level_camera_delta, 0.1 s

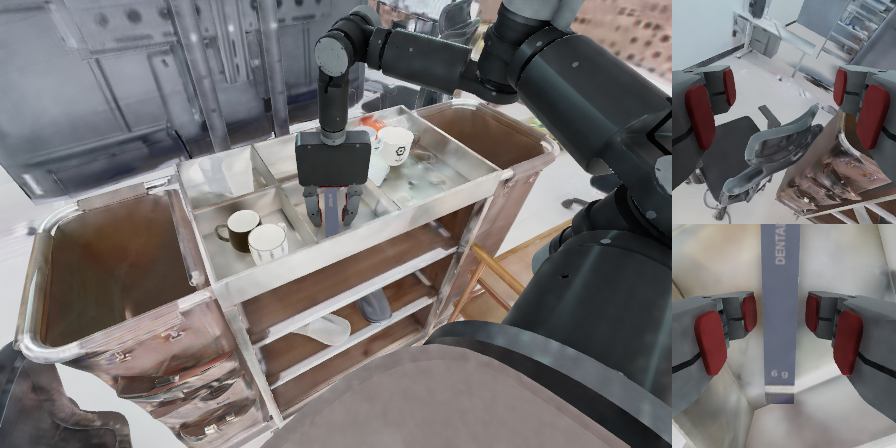R -6 569 583, -1 99 17, 100 0 3, 57. L -592 243 -187, -66 35 66, 58 -33 75, 106. Base. Head -45 45. Camera 952, 0 71 71, 100 -1 0

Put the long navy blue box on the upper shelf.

R501500500500500500469 L500500500500500500500 B500500500 E500500
